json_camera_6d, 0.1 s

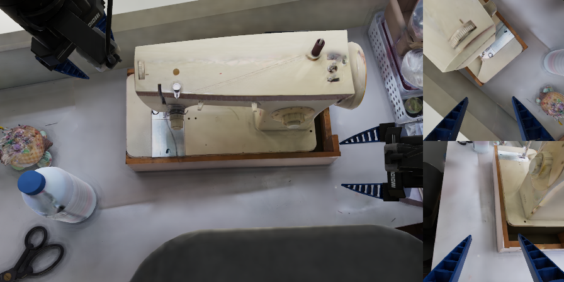R 252 42 803, -78 8 62, -1 -99 11, 72. L -189 -137 711, 28 34 90, -61 79 -11, 64. Camera 900, 0 -26 -97
{"right": {"position": [0.252, 0.042, 0.803], "rotation": [-0.622, -0.075, -0.780, -0.014, -0.994, 0.106], "gripper": 0.072}, "left": {"position": [-0.189, -0.137, 0.711], "rotation": [0.741, 0.516, -0.429, -0.609, 0.786, -0.106], "gripper": 0.064}}

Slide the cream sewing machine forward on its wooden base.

{"right": {"position": [0.284, 0.015, 0.825], "rotation": [-0.647, -0.048, -0.761, -0.028, -0.996, 0.087], "gripper": 0.073}, "left": {"position": [-0.171, -0.150, 0.703], "rotation": [0.691, 0.578, -0.433, -0.672, 0.735, -0.090], "gripper": 0.061}}
